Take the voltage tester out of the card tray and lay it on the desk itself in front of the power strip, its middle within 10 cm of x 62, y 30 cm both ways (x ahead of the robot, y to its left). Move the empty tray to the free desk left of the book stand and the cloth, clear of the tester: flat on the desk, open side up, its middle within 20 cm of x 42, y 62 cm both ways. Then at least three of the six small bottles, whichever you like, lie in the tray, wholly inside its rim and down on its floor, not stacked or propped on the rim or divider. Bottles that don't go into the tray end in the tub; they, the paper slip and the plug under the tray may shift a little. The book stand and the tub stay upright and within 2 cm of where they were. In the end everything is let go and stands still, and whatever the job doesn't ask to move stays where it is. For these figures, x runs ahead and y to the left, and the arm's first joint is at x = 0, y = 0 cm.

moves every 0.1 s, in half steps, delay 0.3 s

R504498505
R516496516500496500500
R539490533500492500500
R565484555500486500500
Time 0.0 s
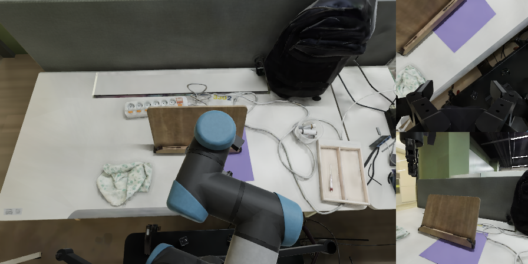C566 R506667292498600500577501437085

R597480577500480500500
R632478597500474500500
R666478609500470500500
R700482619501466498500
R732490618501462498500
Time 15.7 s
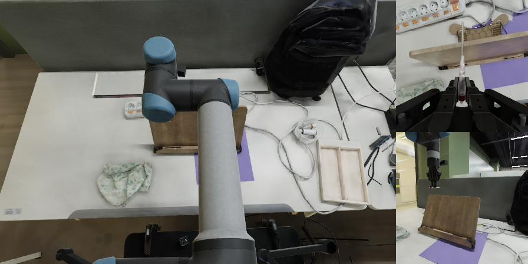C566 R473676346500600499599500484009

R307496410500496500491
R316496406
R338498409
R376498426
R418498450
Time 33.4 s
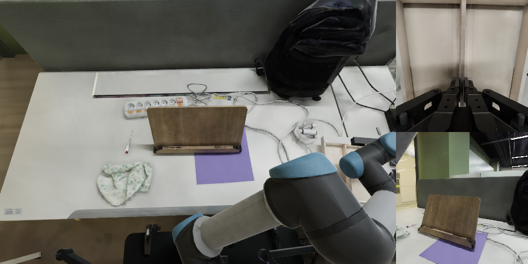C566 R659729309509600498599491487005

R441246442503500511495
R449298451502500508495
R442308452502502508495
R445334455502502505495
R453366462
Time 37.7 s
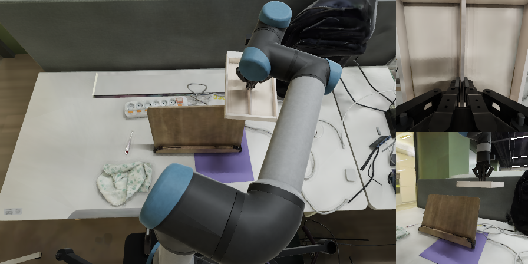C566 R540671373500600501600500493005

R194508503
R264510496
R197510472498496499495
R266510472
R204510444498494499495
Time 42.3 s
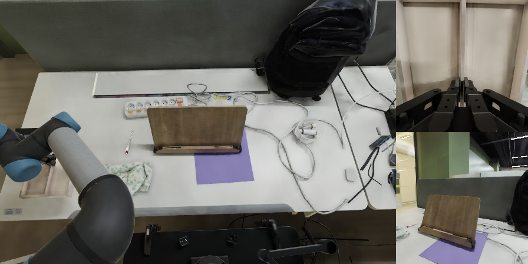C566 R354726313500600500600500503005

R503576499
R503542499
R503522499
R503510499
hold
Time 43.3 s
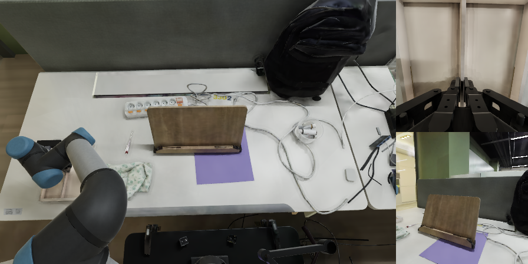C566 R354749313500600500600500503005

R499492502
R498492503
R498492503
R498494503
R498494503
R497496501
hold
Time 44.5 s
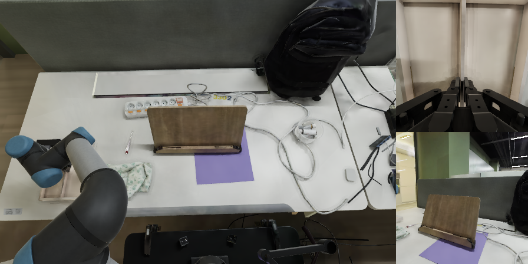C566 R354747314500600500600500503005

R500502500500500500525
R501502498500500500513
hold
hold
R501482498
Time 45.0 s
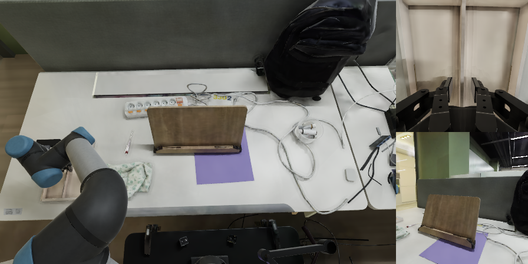C566 R354747314500600500600500504030

R501430498
R506354494
R512270486
R511296488
R525248475
R540220461
R536270465
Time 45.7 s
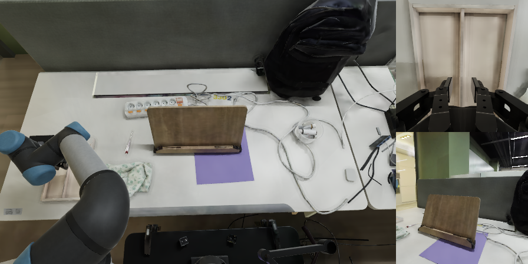C566 R354729313500600500600500504030

R549256454
R553274450
R550308452
R538362464
R525414475
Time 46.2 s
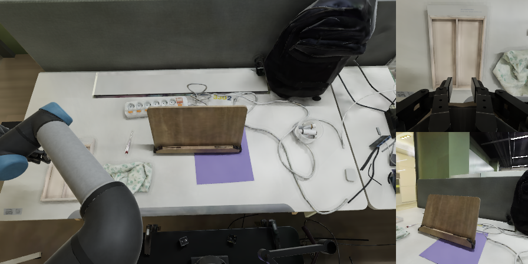C566 R359697309500600500600500504030

R514454487
R507476492
R502488497
R501494498
R501496498
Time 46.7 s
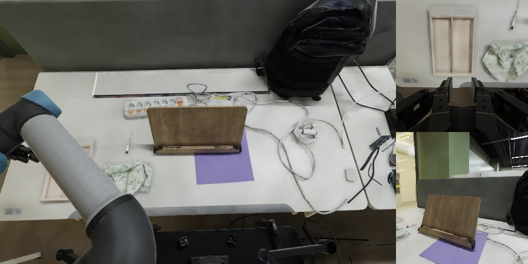C566 R364677304500600500600500504030

hold
hold
hold
hold
hold
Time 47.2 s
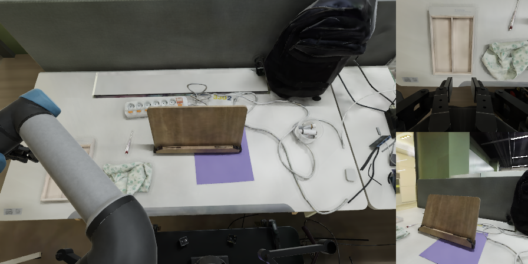C566 R365676303500600500600500504030

R504502509
R522502535500506500500
R548502577500514500500
R587502627500524500500
R631502679500536500500
R680502722500546500500
R653502684500538500500
R695504705500546500500
R650506650498534499500
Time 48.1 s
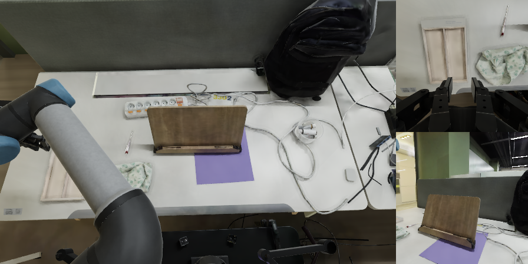C566 R373676317500600500600500495030

R704508681498544499500
R659510637498534499500
R728510671498544499500
R682510629498534499500
R756510657498548499500
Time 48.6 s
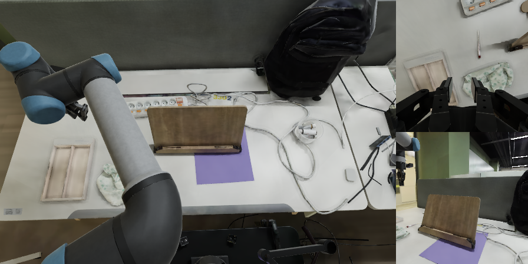C566 R402675347500600500596500472030

R704510619498538499500
R782510639498550499500
R723510604498538499500
R803510614498552499500
R739510585498540499500
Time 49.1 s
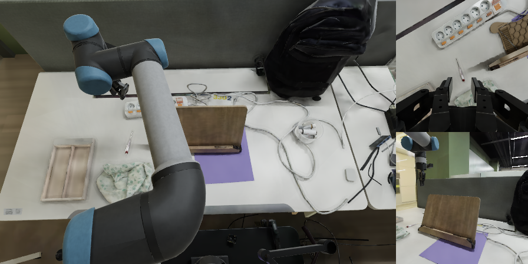C566 R430675366500600501589500454030

R818510586498552499500
R750512562498540499500
R827512555497552501500
R754512537499540502500
R828510523499552502500
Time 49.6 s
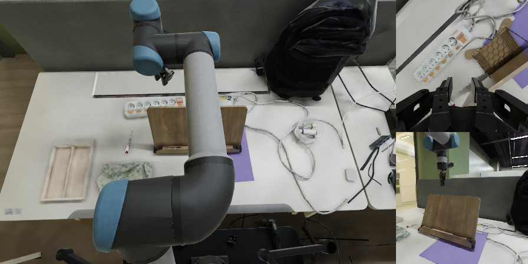C566 R470675382500600501576500434030

R755510512499540502500
R824510491498552499500
R749510488498540499500
R810510462498550499500
R737512465497538501500
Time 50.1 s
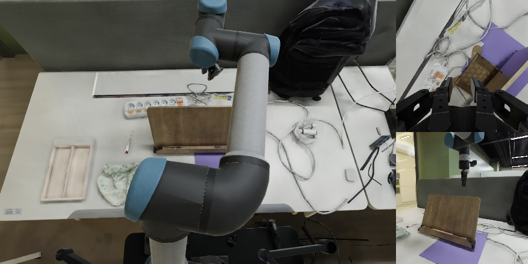C566 R513675387500600501558501418030

R789512437499546502500
R722512448499534502500
R765510419499542502500
R702510434499532502500
R736510410497540501500
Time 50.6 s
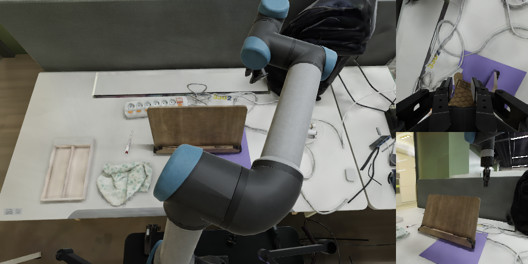C566 R557675382500600501536500407030

R751510388497544501500
R704512406497536501500
R705512392499536502500
R688512390499534502500
R669510395500530500500
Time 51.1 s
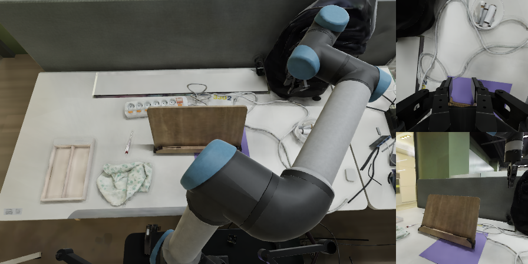C566 R588675371500600500519500402030

R633510414500524500500
R591510441500516500500
R555512464499510502500
R530512480
R518512489
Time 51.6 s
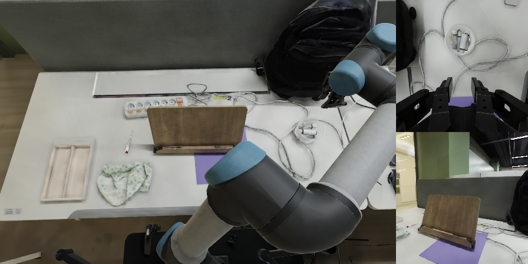C566 R616675355500600501501501400030

R510512494
R506510497
R505510498
R503508499
R503504499
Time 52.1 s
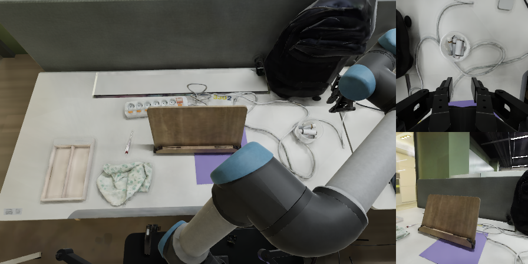C566 R619675353500600501499501400030

R500502500
hold
hold
hold
R504518505499502497500
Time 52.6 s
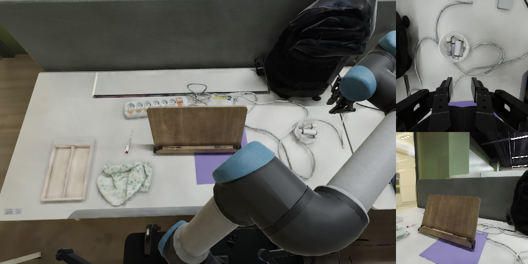C566 R620676352499600500499500400030

R516574516498504495500
R529648526499510490500
R534722530498514487500
R531768527498518483500
R520720518498514487500
R509708509500514488500
R501664503499512490500
R497616501499508493500
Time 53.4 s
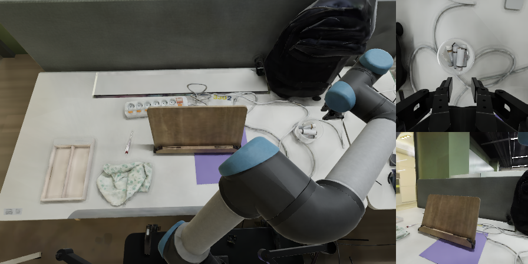C566 R625703356506600499492500400030

R496574500500506496500
R494542499
R494524499
R494514499
R496508500
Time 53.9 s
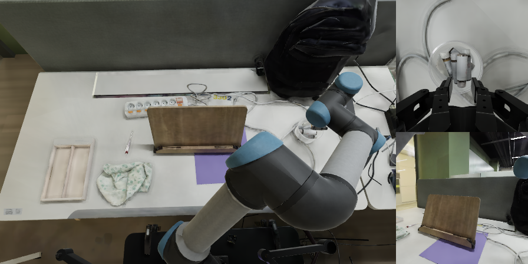C566 R626721357509600499488500401030

R496506500
R497504501
hold
hold
hold
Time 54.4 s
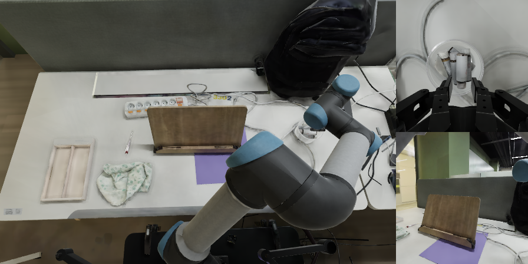C566 R625723357510600499487501401030

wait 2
R504528500
R509584500499500497500
R512612500
R510600499
R506572497
R504542497
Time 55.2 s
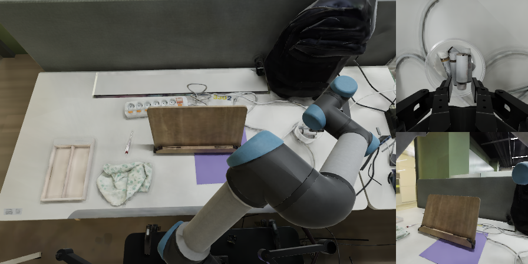C566 R626727357510600499487500401030

R504520497
R503510499
R501504498
hold
hold
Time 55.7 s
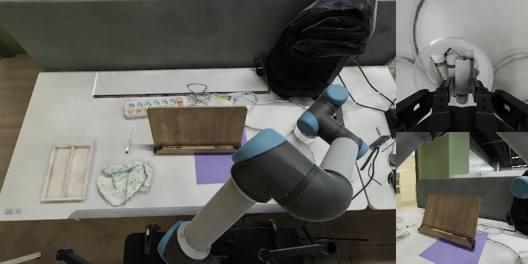C566 R626737357511599499487500401030

hold
R503498499500500500470
R503498499500500500470
R503498499500500500470
hold
